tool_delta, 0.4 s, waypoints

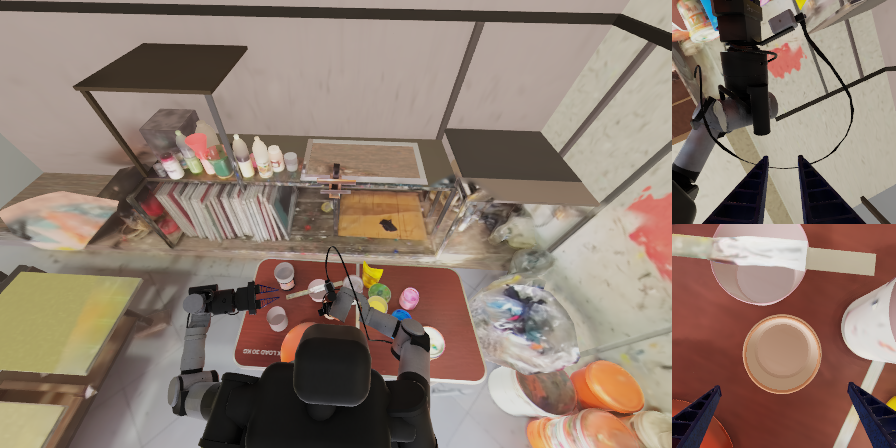R -4 1213 477, -17 91 38, 92 0 40, 103. L -224 942 418, 97 14 22, -16 -35 92, 26. Camera 1349, 1 77 63, 100 -1 0

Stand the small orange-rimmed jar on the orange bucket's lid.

R496498566500499500501 L500500500500500500501
